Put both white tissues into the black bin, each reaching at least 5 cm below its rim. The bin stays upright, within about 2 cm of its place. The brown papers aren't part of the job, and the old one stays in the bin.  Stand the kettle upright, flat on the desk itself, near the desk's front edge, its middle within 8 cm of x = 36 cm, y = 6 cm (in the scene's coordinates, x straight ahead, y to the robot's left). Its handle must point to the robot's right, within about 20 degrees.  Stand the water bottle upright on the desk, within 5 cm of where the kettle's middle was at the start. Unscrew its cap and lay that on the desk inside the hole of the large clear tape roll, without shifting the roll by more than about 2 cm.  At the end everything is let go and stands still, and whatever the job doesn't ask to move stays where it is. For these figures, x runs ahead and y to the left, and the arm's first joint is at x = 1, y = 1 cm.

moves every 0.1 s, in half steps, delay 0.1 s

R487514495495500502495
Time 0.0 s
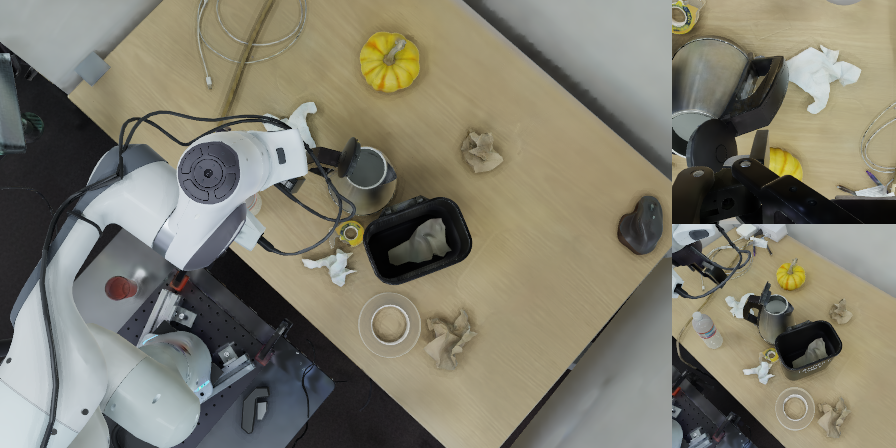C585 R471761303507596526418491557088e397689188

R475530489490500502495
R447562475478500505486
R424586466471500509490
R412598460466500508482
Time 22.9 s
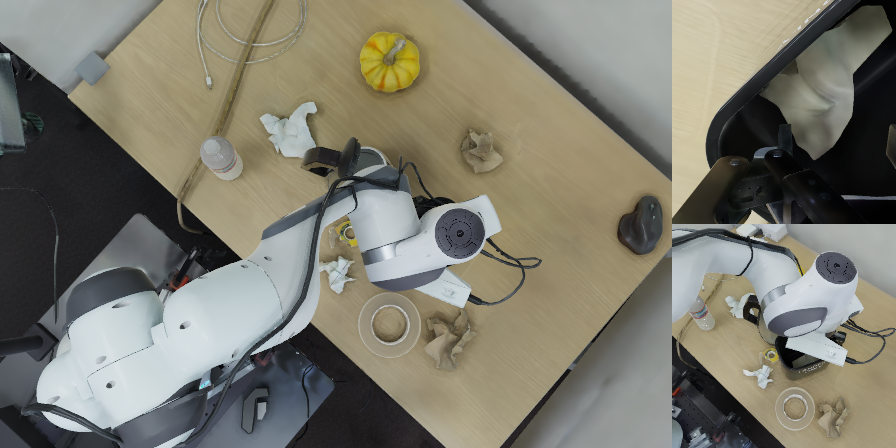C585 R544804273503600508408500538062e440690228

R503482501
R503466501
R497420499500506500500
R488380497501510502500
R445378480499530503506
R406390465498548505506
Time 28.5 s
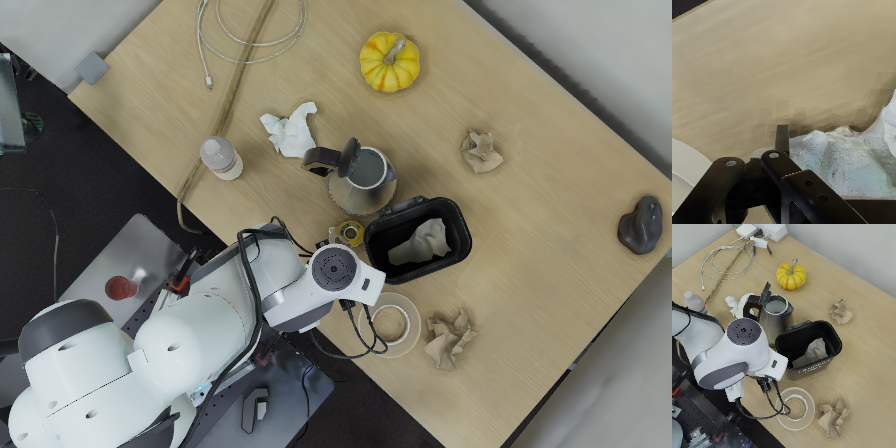C585 R498837255500600500461500592065e430686219

R494502496
R494502496
R494502496
R494502496
R494502496
R494502496
R494502496
R494502496
R494502496
R494502496
R494502496
R494502496
R494502496
R494502496
R494502496
R494502496
R492490497
R489478496
R487450495
R483424492
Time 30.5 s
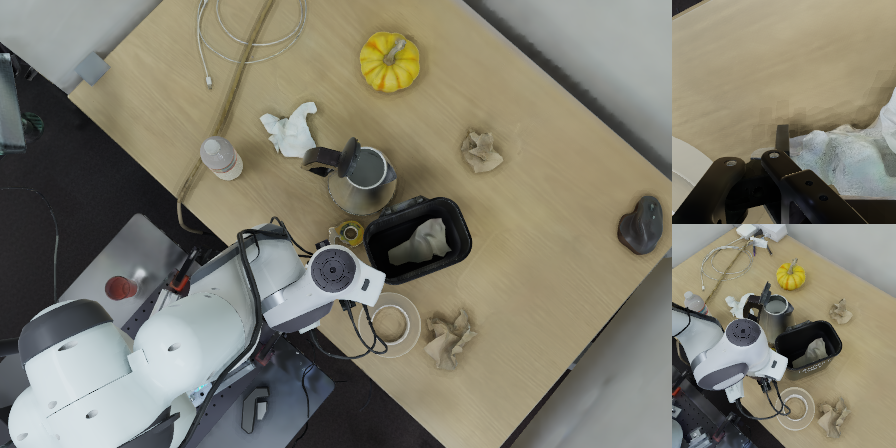C585 R498837255500600500461500592065e429686218

R481402491
R482390488499504498460
R485402487499504498460
R487422486498504496460
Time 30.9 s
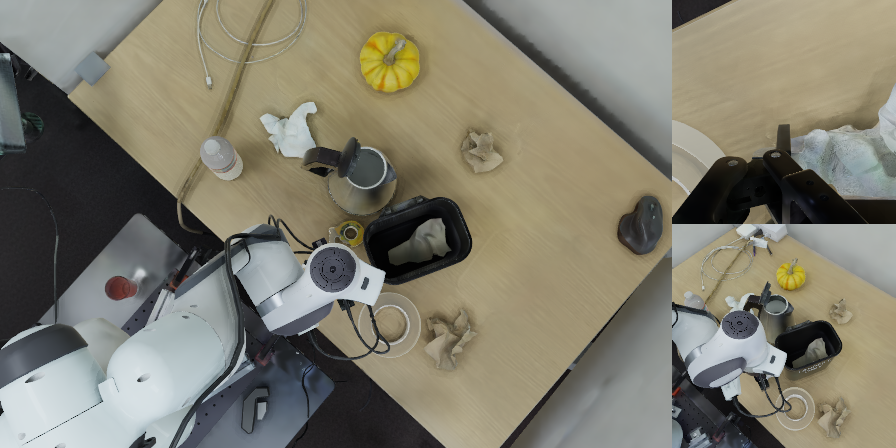C585 R497827256499600501459499591064e423684212

R489448485497506497490
R491470484497506497490
R494482485495506498490
R494486487495506498490
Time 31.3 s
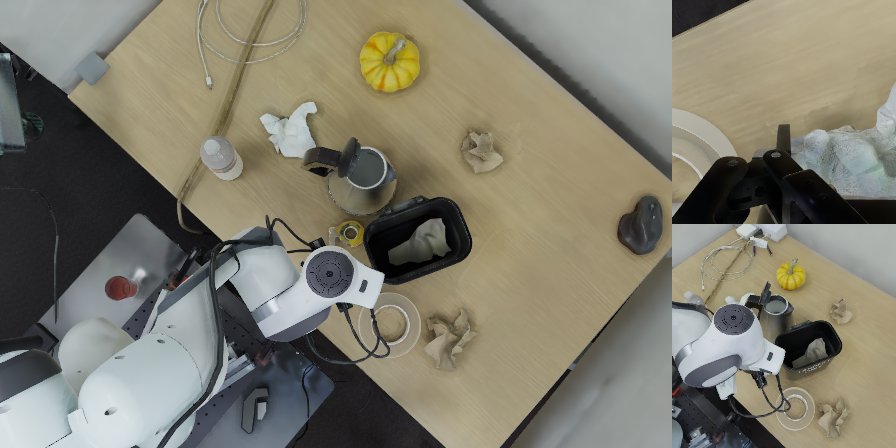C585 R496821255499600503459497591064e417684205

R496484486494504496490
R497484488494504496490
R498484490495504498490
R497486493
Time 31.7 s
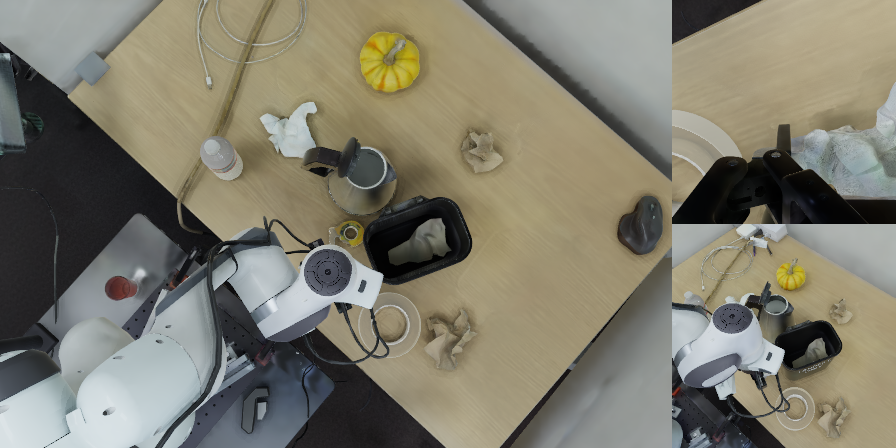C585 R496821254499600501460499592064e416684205

R498490496
R499494498
hold
hold
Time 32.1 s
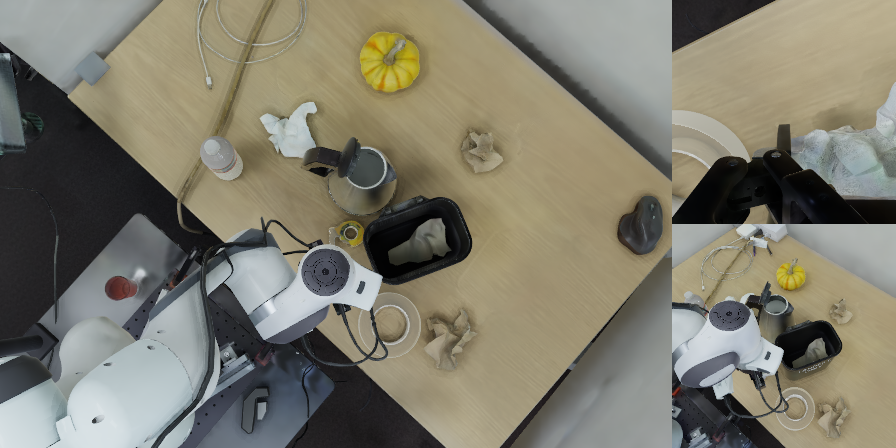C585 R495819254500600500461500592064e414684204

R500504500
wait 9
R501484502500498500490
R503466501500494500490
R501416502500488500490
R503366503502480499490
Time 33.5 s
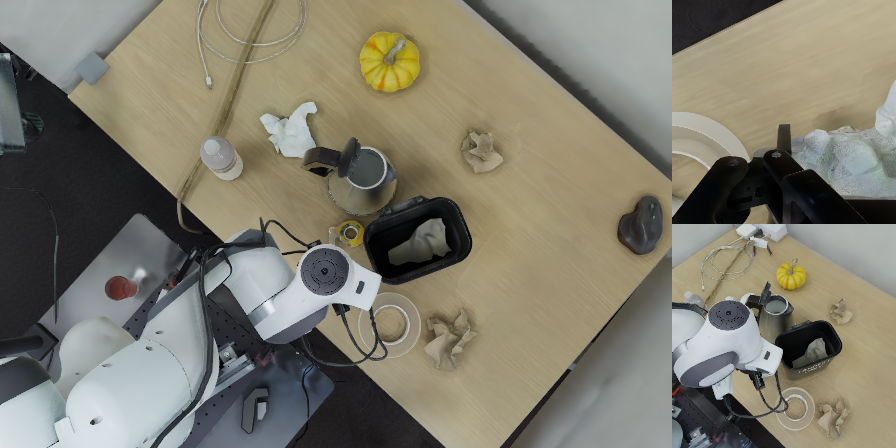C585 R495818253499600499460501592063e413684202

R509322505504472498490
R514298507505466498490
R548318520505456498490
R582350536504450500490
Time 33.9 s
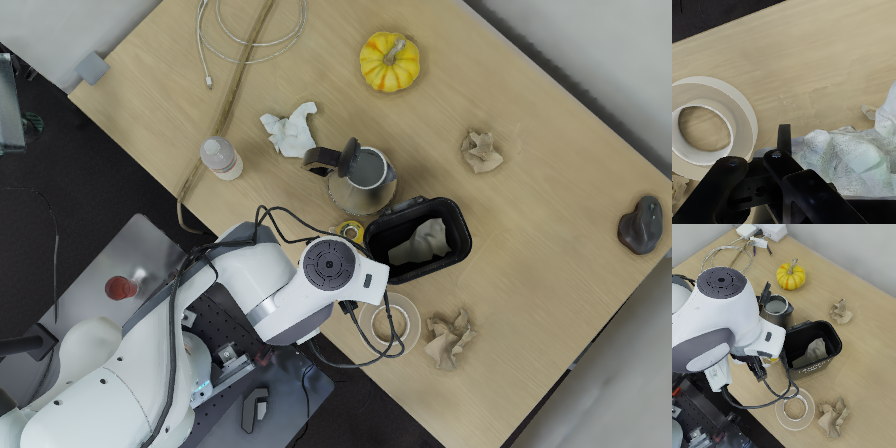C585 R498792254500600499448501586063e405686195

R625412554503446501490
R659462567500444504490
R681502577497444508490
R693522585495446509490
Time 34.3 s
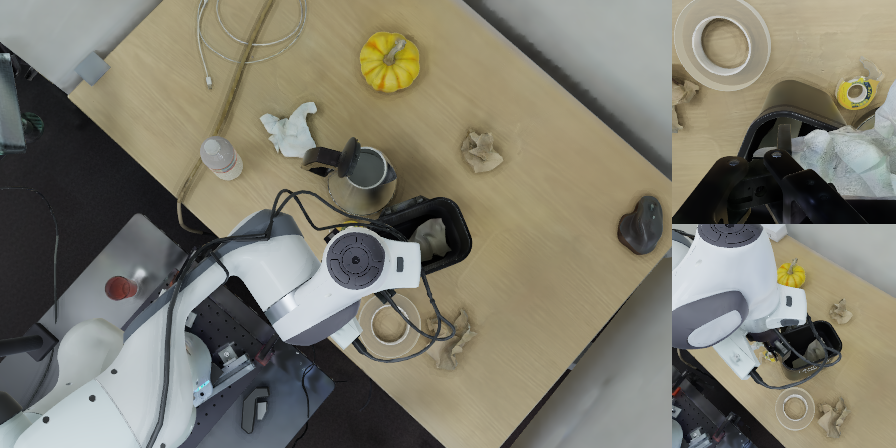C585 R512778258504600502430502572063e409686197

R687536586495450509490
R675542580496454506490
R628566561498466505490
R585582543501476502490
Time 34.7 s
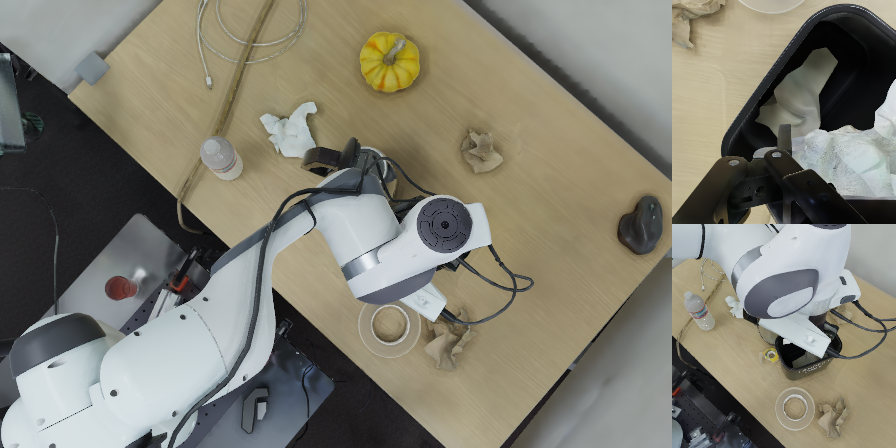C585 R536783267501600499416501554063e429686217

R545590528503486501490
R521588517504490500490
R512576512507494501490
R506568508507494501460
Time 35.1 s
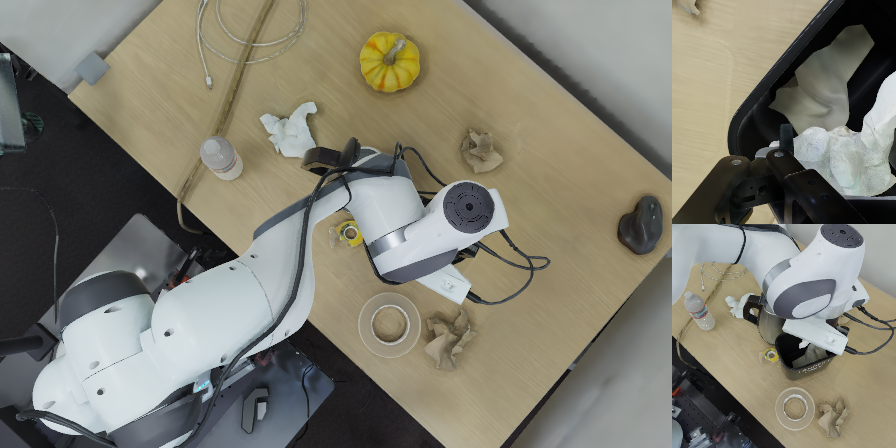C585 R543798271500600497413502549053e439690228

R503558507507494501460
R505550506507496501460
R506534508507496501540
R506522508507496501540
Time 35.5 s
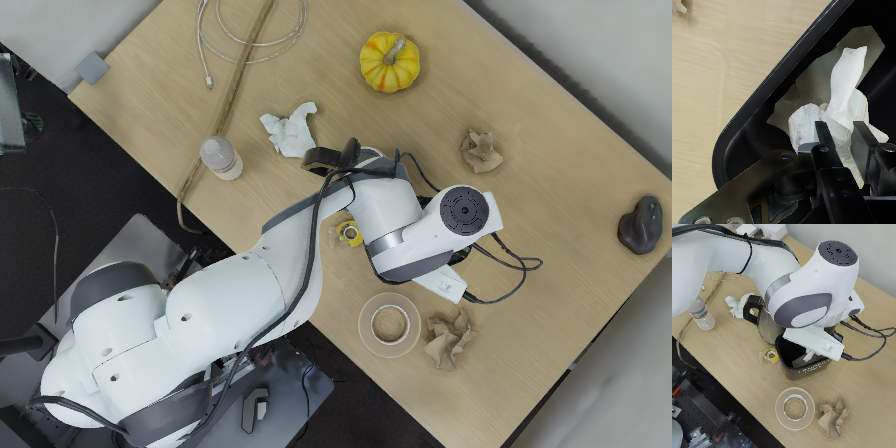C585 R543804271500600497412501548016e441691230

R506512508506496499540
R506508508508496499540
R506508508508496499540
R502508505506496499531
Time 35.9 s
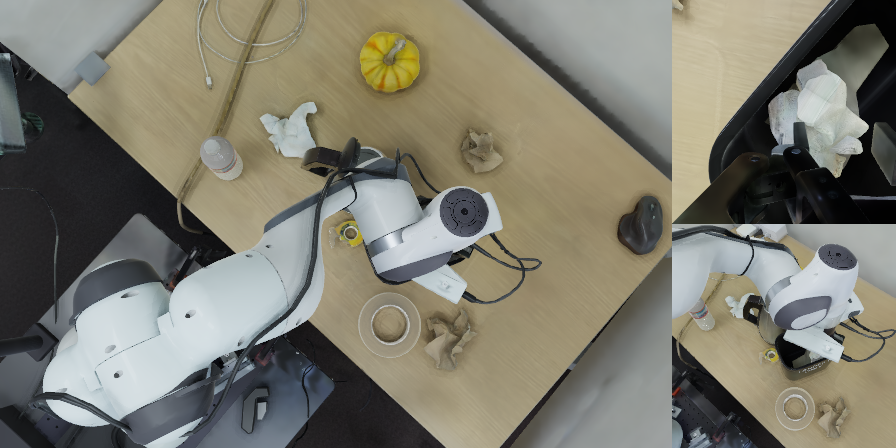C585 R543805271500600498412501548051e442691231

R503506503503496501519
R503504501501498502507
hold
hold
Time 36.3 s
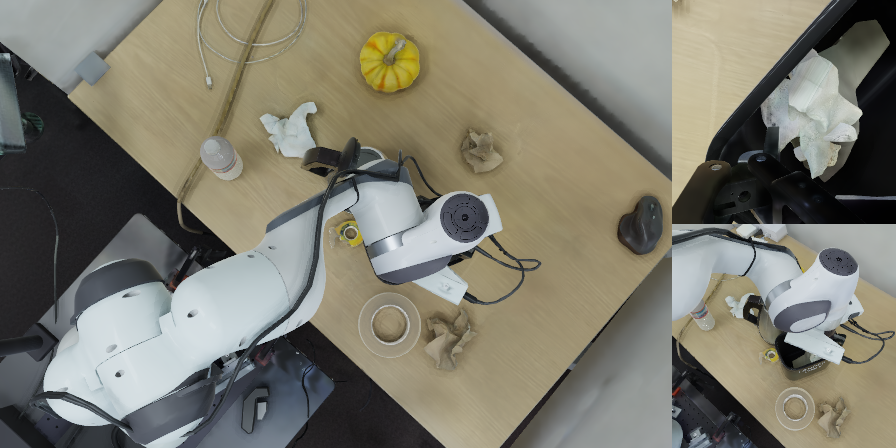C585 R543807272500600500412500547076e442691231

R503498501
R503496501
R503496501
R503496503
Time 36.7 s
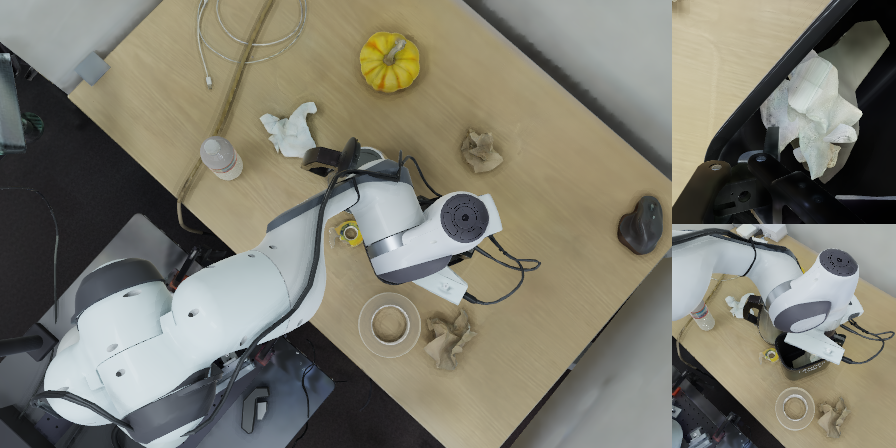C585 R543807272500600500412500547076e442691231

R503496501
hold
hold
hold
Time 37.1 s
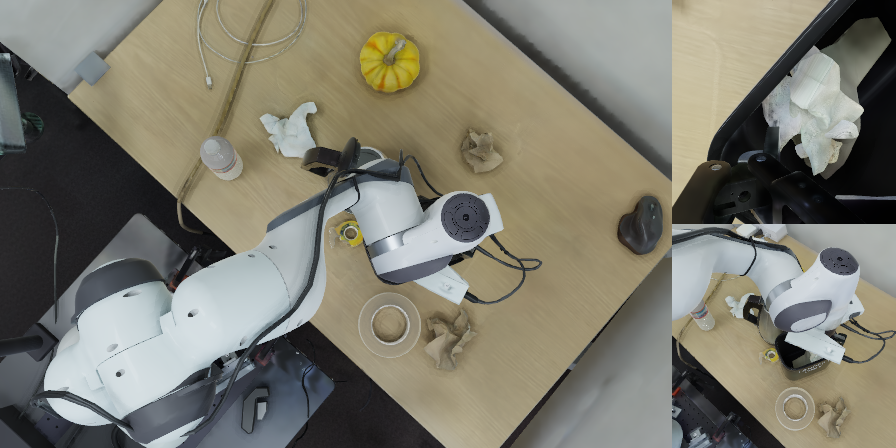C585 R544806272500600500412500547076e442691231

hold
hold
hold
hold
hold
